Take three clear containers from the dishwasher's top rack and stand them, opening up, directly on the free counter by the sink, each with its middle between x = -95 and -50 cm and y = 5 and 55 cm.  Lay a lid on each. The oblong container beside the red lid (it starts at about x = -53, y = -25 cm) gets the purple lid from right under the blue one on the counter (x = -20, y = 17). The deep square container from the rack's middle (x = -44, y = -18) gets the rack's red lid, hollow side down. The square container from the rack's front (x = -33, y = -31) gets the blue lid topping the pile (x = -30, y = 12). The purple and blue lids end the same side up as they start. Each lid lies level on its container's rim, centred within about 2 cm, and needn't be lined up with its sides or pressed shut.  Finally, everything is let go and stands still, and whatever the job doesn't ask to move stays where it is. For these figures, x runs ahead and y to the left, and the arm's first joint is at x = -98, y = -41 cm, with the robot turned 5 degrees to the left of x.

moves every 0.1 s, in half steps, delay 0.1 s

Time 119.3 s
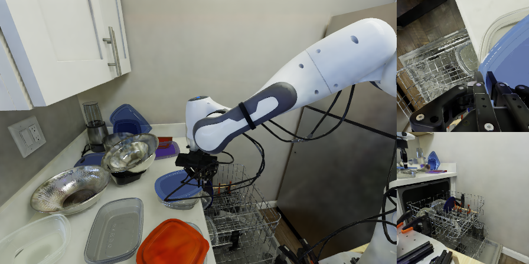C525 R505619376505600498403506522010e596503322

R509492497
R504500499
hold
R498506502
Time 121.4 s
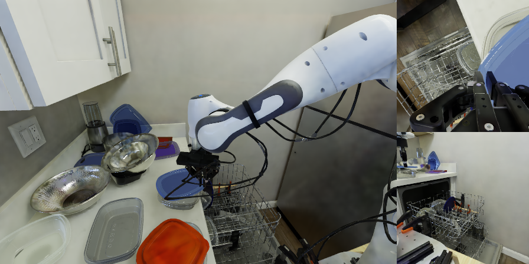C525 R506618376505600498403506524010e597503321

R506532501
R506530501
R504526503
R501518504504500503515
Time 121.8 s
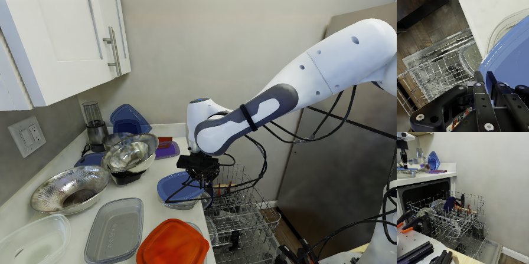C525 R507622375507600497403507524010e596503322

R501510504504500503515
R504508503504500503515
R504506503504500503507
R502506502
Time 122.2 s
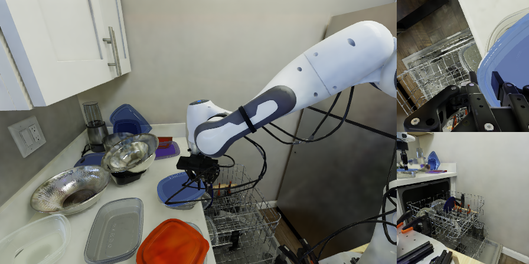C525 R506623375507600497403508524025e595504323

R502506502
R504504501
R504502501
R504500501
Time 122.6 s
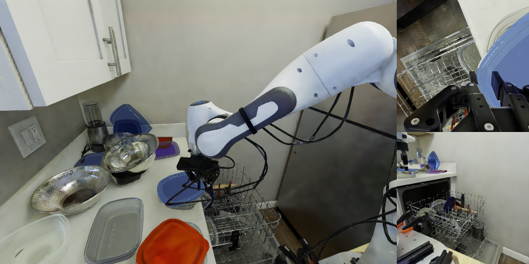C525 R506624376506600498403506524025e595504323

R504496499
R504496499
R504496499
R504496499
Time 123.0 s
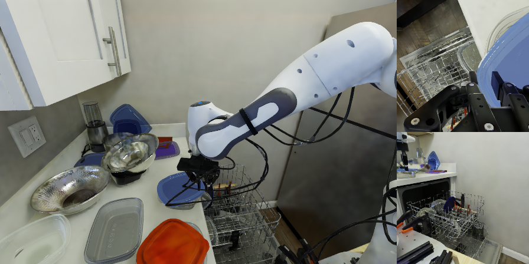C525 R506624376506600498403506524025e595504323

R502496498
hold
hold
hold
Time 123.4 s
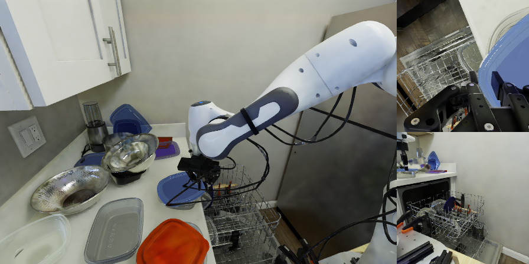C525 R507623376506600499403506524025e596503322

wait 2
R497480508502498500500
R493458515
R478436555510490510519
R464420591517482517519
R450428636523476518516
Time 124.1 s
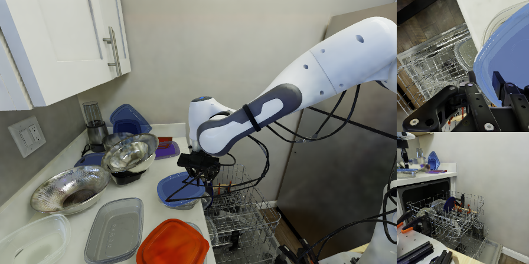C525 R505618379503600502403502523032e597503322

R439444664528472517507
R428470683531470511500
R419492691531468507500
R410514696532468503500
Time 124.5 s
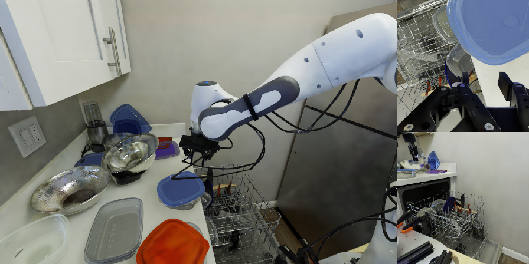C525 R499607401492598518401490512044e596504325

R403526699532468501500
R401534700535466498500
R401536702538464494500
R400542704542462491500
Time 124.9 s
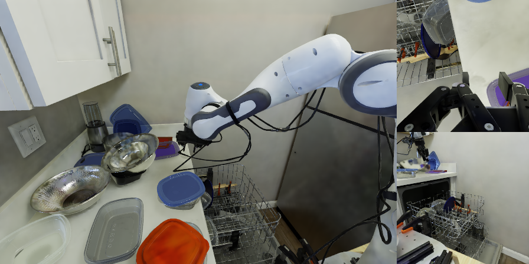C525 R488608427486593534401487497044e586512335

R400546704544460489500
R403550690545460487500
R407554675545458485500
R421548639535468488500
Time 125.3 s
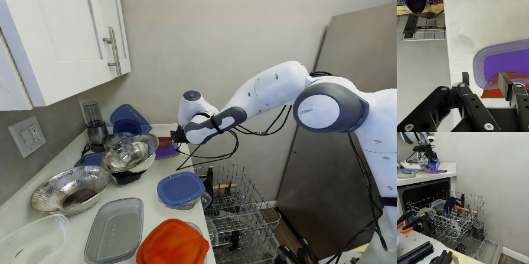C525 R477612453483585550403493478044e575526346

R435542609522478490500
R453528573514486492500
R468514547509490493500
R480510531505492495500
